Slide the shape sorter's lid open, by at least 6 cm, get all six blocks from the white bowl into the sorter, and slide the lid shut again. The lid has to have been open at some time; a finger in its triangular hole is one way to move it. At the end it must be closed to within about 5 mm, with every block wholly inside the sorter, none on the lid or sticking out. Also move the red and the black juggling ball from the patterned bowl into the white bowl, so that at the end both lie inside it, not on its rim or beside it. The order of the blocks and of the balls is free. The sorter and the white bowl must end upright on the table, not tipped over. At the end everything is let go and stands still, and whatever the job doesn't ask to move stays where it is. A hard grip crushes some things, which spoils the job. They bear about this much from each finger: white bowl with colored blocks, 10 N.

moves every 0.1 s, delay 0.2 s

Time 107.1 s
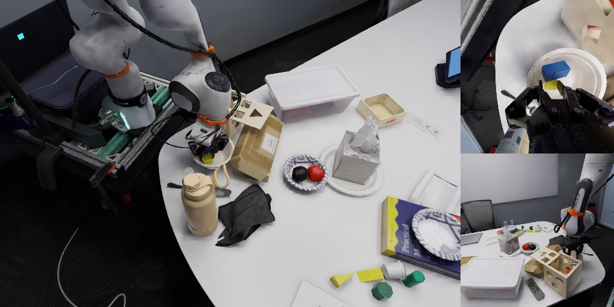C551 R475699401485599505592512536042e437535429

R504503497500501497461
R503503498500500497470
R503504498500500497470
R502504499500500498470
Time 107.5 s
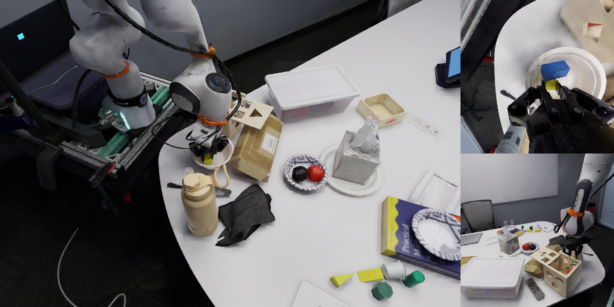C551 R476699401485599505593512536031e438535429

R500503499
R500503500
R499503500
R499503500
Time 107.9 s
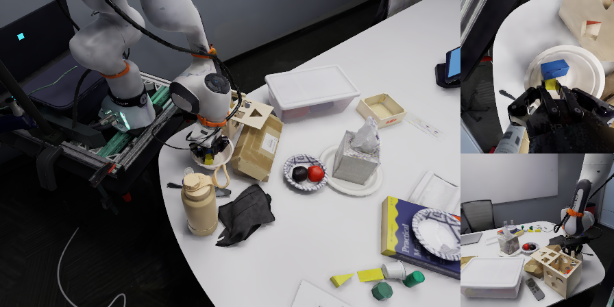C551 R477699401487599505593511535031e438535429

R499493500
R499484500
R499469501
R499454503
R499446509501495499490
R498442514501490499490
R498444524501484498490
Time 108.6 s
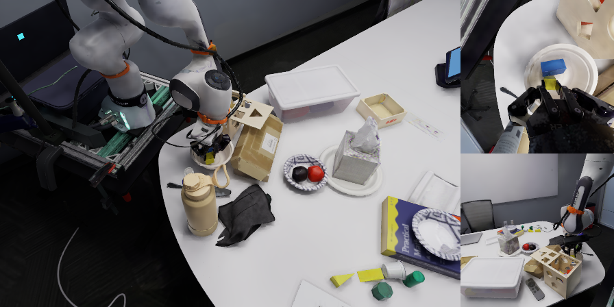C551 R479692400488599505593510536031e432532432

R498447532502479498490
R499450537502476498490
R499451539502474498490
R499452539502474497490
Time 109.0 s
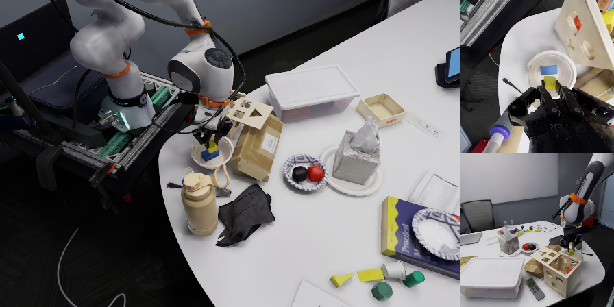C551 R481679405490599504585506552031e419528439

R499452539501474497490
R499453538501474497490
R499453537501474497490
R499459539501474497490
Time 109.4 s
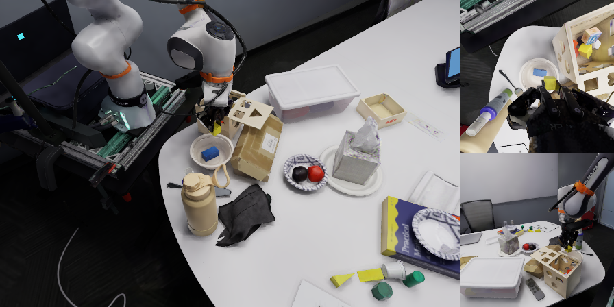C551 R484669413492600503571503571031e407527445

R500465541500474497490
R500477545500474498490
R501487548500475498490
R498493535500482499490
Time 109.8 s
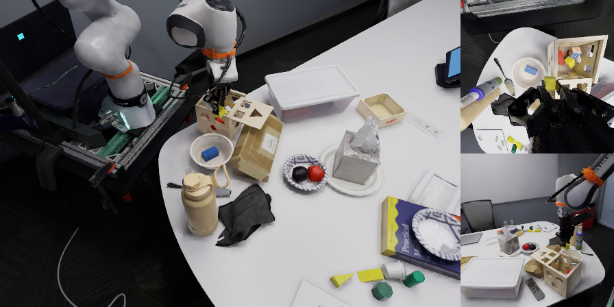C551 R488658425497600502547500588031e395527448

R498499532500484500490
R499501527499485499490
R501502527499485499490
R501502521499489499490
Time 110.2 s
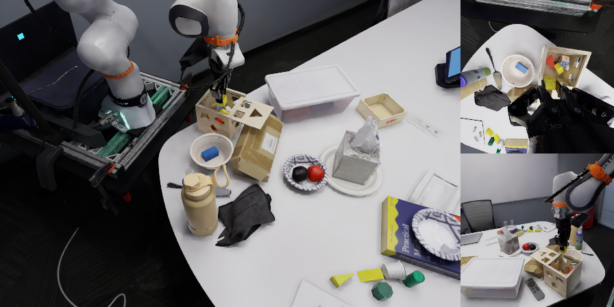C551 R489657435497600502529499596031e392528448

R501502518499490499490
R501503515499492499490
R501504514499492499490
R501504514499493499490
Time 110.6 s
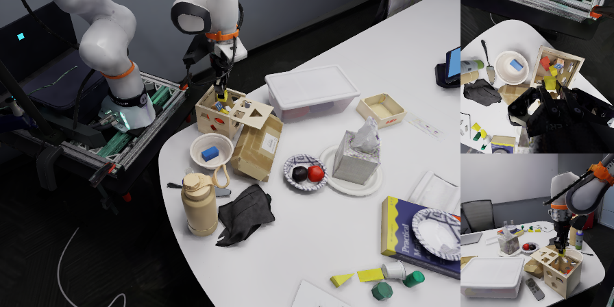C551 R490658440498600501518499598031e392528448

R501504513499494499490
R501503513500494499490
R501503512500494499490
R501503511499495499490
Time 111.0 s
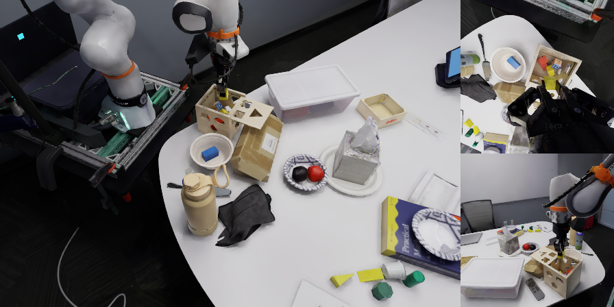C551 R491658443499600501513500599031e393528448

R500502508499496499490
R499501506
R498501504
R498500503
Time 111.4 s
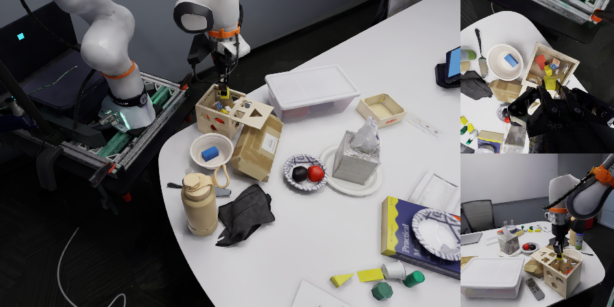C551 R492659446499600501508499600031e394527448

R498500503
R498500503
R498500503
R498500502
hold
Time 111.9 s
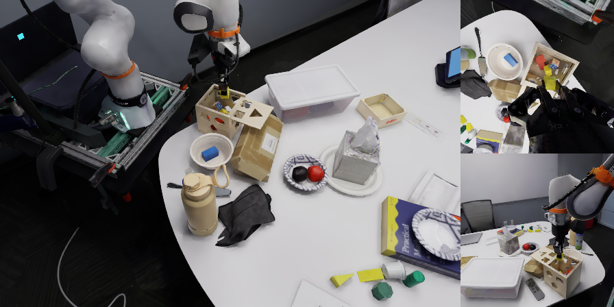C551 R491659446500600500507500600031e394527448

hold
hold
R500498499
R500498499
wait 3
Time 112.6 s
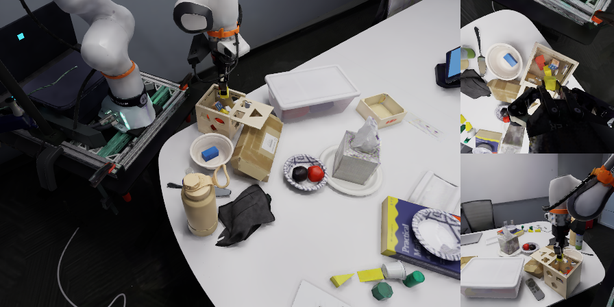C551 R491659447500600500507500600031e393527448

hold
hold
hold
hold
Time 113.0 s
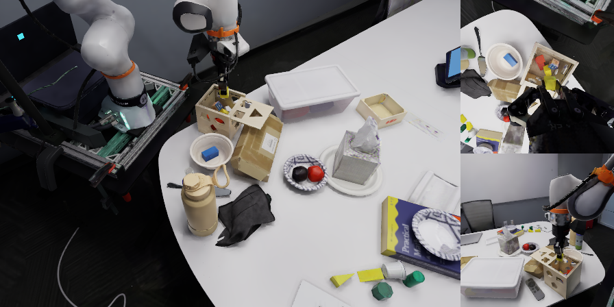C551 R491659447500600500507500600031e393527448

R498504498499500504490
R497508496497500507490
R495517491494499513490
R493525487491498519490
R496531484490498522490
R499535483490498522490
R503541486493499517490
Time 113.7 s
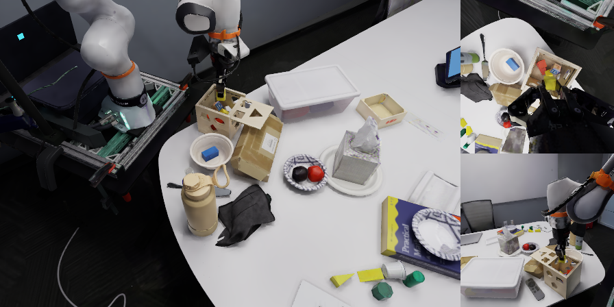C551 R487664445489599494506506600031e400527448

R505545490496499512490
R505543492497499508490
R507541494498499505490
R508529495498499503490
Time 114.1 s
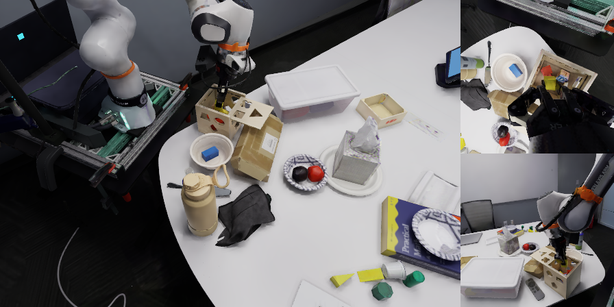C551 R486673443478597490505512599031e414527448

R508519495
R509510495
R508505495
R508502495499499500514
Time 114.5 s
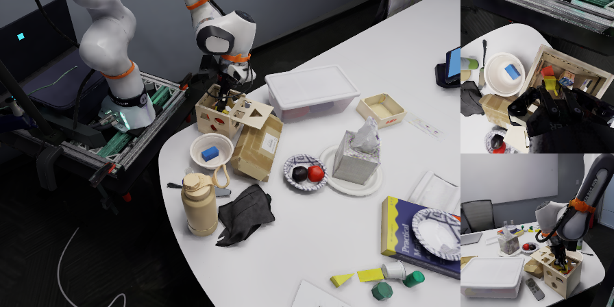C551 R486680443475596489505513599031e424528447

R506502495499499501507
R505501496499499501507
R504500496
R503491496
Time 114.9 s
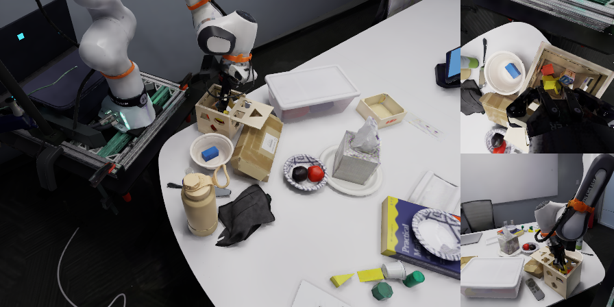C551 R487680443476596489505513599037e425528447

R502482496
R500464496501494500507
R499448496503489499507
R495444492505485498500
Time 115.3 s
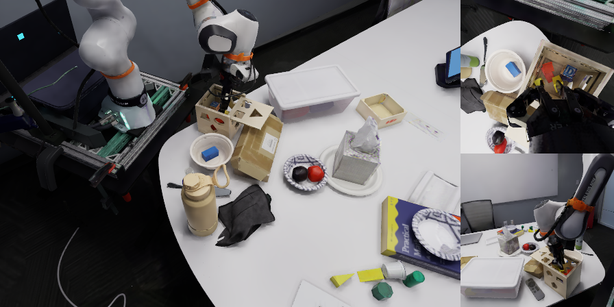C551 R489678442476596488504513599040e421528447

R491446488506484498500
R483461476506483497500
R476476465506483498500
R475488468506487499500
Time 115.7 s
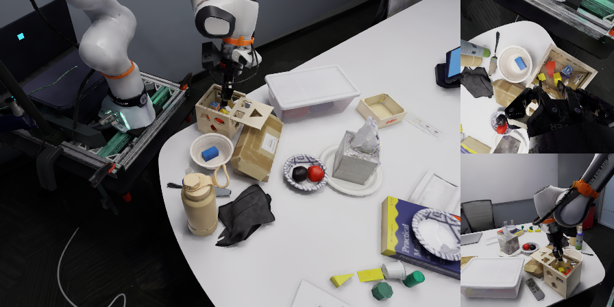C551 R491663439482598487490511599045e409527448

R475497464505486499500
R477503461504485498500
R479506459504484497500
R481515459504482495500
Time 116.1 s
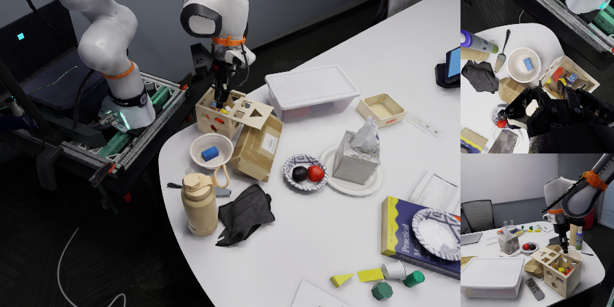C551 R485661429485598490478506597045e399527447

R483523461504481495500
R484527466503482495500
R486534471503482495500
R489539475502483496500
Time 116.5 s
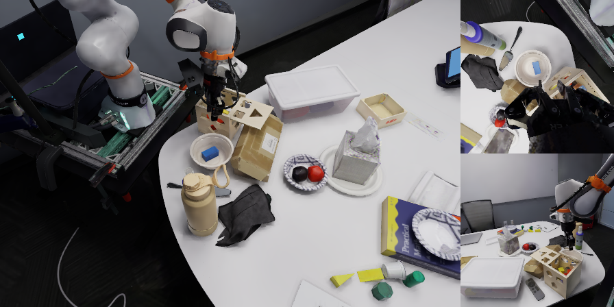C551 R480665417491599492463504593045e397527445

R491540478502485497500
R493533483501488499500
R495530486501491500500
R496526488500492500500
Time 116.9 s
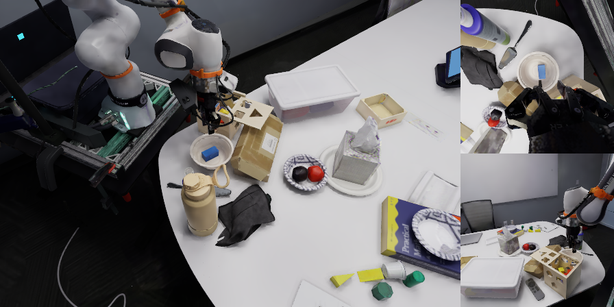C551 R478675412497600493451504587045e403527443

R497524488500493500500
R496522489500494500500
R496519489500495500500
R496515490500496500500
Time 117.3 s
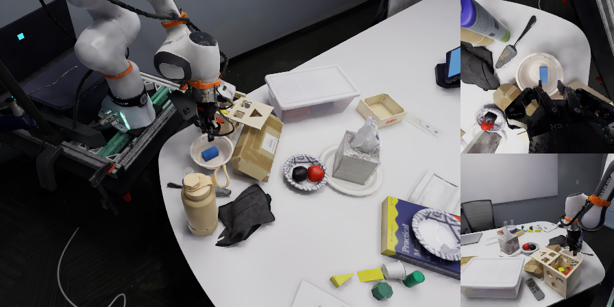C551 R477681410498600494447504585045e411527440

R497513491500497500500
R497513492
R498513492
R497513492
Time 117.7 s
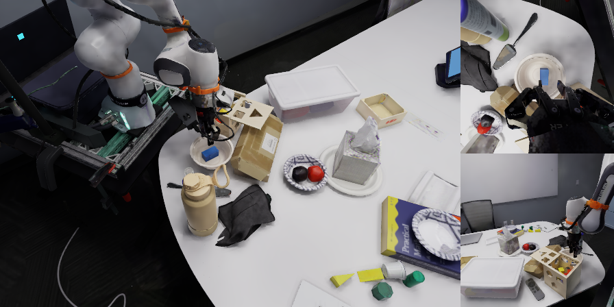C551 R477684409498600494446504584045e416527438

R497511492
R498508491
R498505491
R499503491
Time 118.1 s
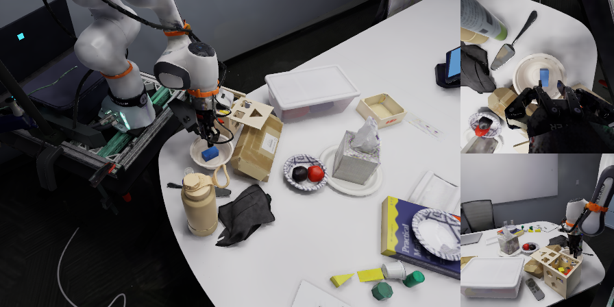C551 R477687409498600494446504584045e419528438

R499503491
R499503491
R499503492
R500502495
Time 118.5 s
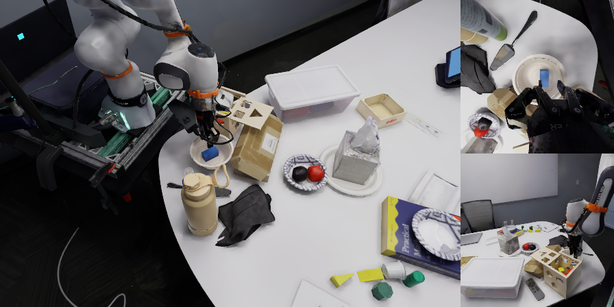C551 R476687409498600494446504584045e420528437

R501501497
hold
hold
hold
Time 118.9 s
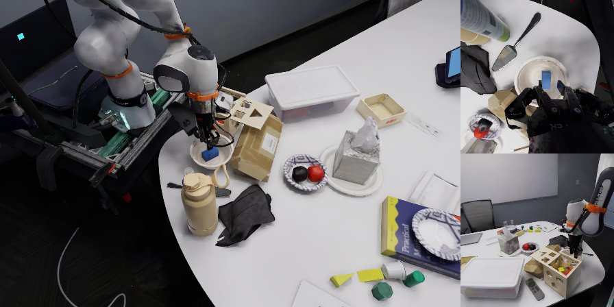C551 R476688407498600494444504583045e421528437

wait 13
R502507502501499500494
R505514503501498501494
R505521503
R504526502
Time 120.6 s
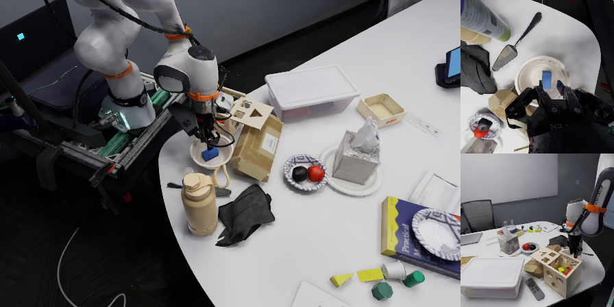C551 R477688407498600494443504582038e423529436

R504528500
R503528499
R503528499
R503527499
